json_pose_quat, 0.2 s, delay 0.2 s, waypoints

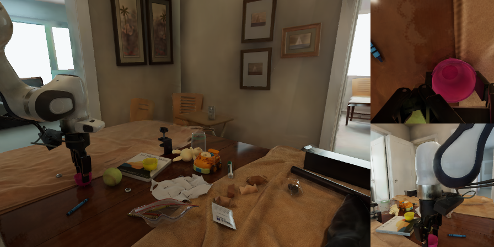R 401 308 33, 0 0 -100, 0 100 0, 58. Camera 207 -453 415, 64 72 -26, 75 -66 -1
{"arm": {"position": [0.401, 0.308, 0.033], "rotation": [0.001, -0.002, -1.000, 0.001], "gripper": 0.058}}

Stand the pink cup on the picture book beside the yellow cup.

{"arm": {"position": [0.415, 0.310, 0.100], "rotation": [-0.001, 0.003, -1.000, 0.000], "gripper": 0.018}}
